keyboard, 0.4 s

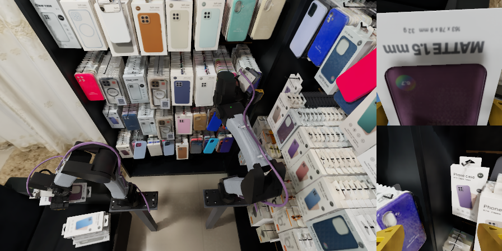R 273 491 574, 83 6 56, 55 6 -83, 63. L -550 868 262, -49 87 9, -14 -18 97, 85. Camera 1192, 2 80 60, 100 -2 0

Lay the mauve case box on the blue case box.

R> d28 r5 w9 k1 e5 l4 L> d10 f20 s37 k4 l6 x4
